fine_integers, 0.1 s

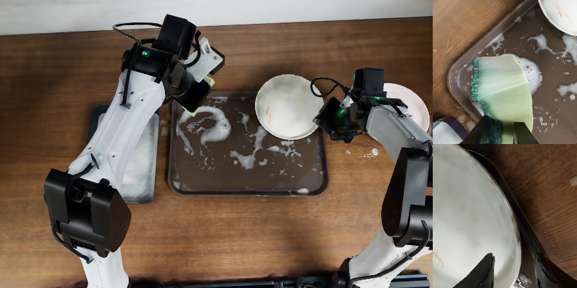R 405 -256 42, 34 27 -90, -51 -75 -41, 31. L 428 58 183, 28 -28 -92, -70 -72 0, 17. Camera 31 25 892, 36 -1 -93, -4 -100 -1
40516,-25554,4192,-26179,8499,-3428,3144,42814,5765,18290,27192,-11023,5627,1699

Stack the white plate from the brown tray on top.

40673,-25528,2793,-26209,8975,-3054,3166,42809,5766,18290,27193,-11023,5626,0
